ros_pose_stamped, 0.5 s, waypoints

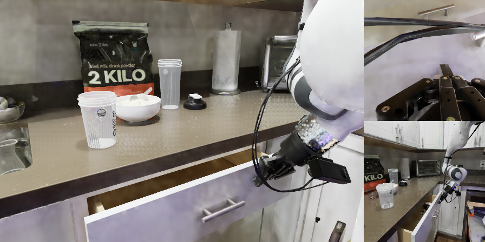R 355 -188 -91, 51 33 -80, 1 92 39, 0. Camera -47 286 268, 82 -49 -31, -51 -86 0
pose: {position: {x: 0.3545, y: -0.1876, z: -0.0907}, orientation: {x: 0.058, y: 0.946, z: 0.189, w: 0.256}}
gripper: {position: 0.0000}

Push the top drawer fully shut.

pose: {position: {x: 0.4285, y: -0.1875, z: -0.0879}, orientation: {x: 0.048, y: 0.924, z: 0.205, w: 0.320}}
